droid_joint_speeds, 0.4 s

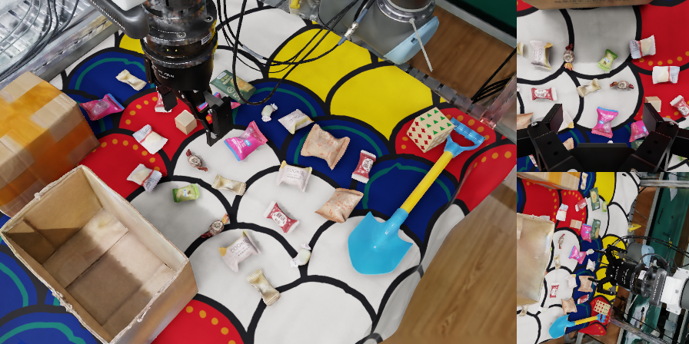R joints -10 -87 85 -89 -89 -3, 528 28 205, 2 1 -100, -8 -100 -1, 88. Camera 784 327 744, -41 -28 -87, -62 79 4

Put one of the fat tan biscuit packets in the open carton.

[0.25, -0.42, 0.64, -0.22, -0.02, 1.33, 0.19]
